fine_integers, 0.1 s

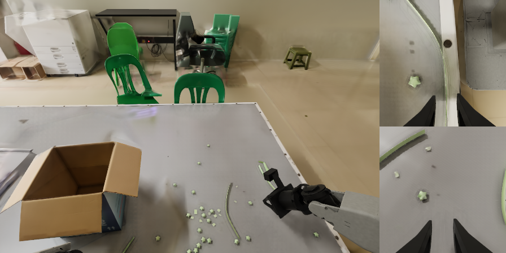R 522 -231 62, 49 27 -83, 52 -85 3, 24. L 272 209 41, -1 -50 -87, -100 2 -1, 23. Base. Camera 157 57 693, 78 0 -63, 0 -100 1
52155,-23122,6153,-27777,-7954,-8524,2385,27203,20905,4074,19033,-19524,5134,2273,0,0,0

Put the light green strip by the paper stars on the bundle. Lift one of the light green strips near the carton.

50739,-20691,6269,-27766,-7498,-9136,2464,27207,20909,4079,19053,-19516,5111,2418,-26,-1,6
